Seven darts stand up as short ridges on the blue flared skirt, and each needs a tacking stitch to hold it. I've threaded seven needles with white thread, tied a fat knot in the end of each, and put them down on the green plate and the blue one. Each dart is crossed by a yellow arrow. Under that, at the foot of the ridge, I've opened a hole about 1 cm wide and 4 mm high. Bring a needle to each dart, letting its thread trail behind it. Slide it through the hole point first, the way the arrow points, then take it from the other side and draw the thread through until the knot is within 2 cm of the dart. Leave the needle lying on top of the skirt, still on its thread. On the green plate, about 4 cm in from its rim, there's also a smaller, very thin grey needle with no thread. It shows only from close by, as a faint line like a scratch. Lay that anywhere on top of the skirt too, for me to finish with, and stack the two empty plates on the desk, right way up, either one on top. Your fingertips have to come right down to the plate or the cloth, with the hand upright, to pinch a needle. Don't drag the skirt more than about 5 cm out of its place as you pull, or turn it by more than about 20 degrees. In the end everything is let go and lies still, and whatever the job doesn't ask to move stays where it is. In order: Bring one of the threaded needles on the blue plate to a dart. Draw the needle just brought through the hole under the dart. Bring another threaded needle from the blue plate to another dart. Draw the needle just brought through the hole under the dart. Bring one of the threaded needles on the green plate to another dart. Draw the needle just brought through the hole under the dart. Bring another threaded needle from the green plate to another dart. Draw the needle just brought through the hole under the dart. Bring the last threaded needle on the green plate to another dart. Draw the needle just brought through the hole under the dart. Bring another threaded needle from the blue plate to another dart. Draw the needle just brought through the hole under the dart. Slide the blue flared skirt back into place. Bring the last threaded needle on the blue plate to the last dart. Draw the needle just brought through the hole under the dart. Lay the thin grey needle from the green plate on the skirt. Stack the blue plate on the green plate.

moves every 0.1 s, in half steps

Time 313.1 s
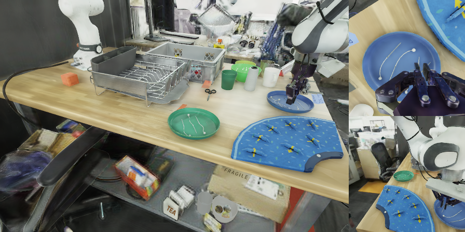C533 R622596427500600500422500437014e629457334

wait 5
R498502500
R498504500
R500510500
R500514500
R500520500
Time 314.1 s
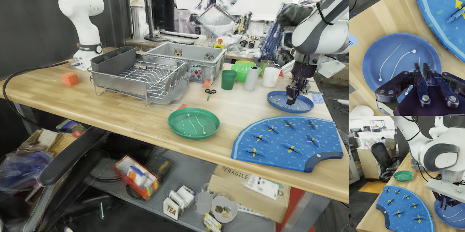C533 R622597426501600499422500437014e629458335

R500522502
R500522506
R500522508
R498520508
R498518510
